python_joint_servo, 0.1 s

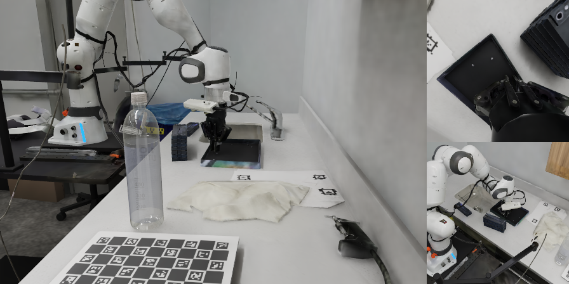R joints 9 25 -19 -129 16 151 -74, 516 -108 29, -4 -1 -100, -78 63 2, 17. Camera 635 -1264 387, -10 95 -28, 99 11 -1
arm.servo_j([0.151, 0.430, -0.326, -2.259, 0.277, 2.637, -1.284])
arm.gripper.move(0.017)

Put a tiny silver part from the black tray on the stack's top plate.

arm.servo_j([0.125, 0.447, -0.298, -2.253, 0.318, 2.685, -1.313])
arm.gripper.move(0.018)
